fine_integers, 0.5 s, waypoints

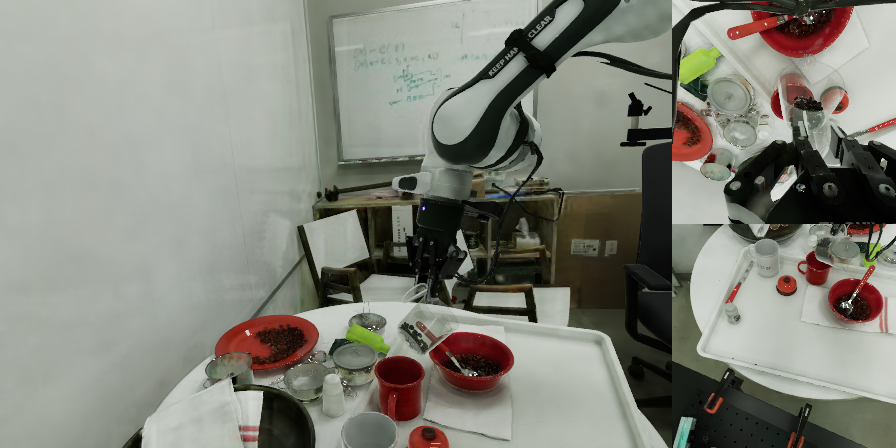R 616 -41 235, 12 22 -97, -88 48 0, 24. Camera 383 560 520, 55 -80 -24, -83 -55 -7
61596,-4072,23503,-14945,25067,1900,2406

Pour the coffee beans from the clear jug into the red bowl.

59617,-9220,21559,-13092,21923,4342,25
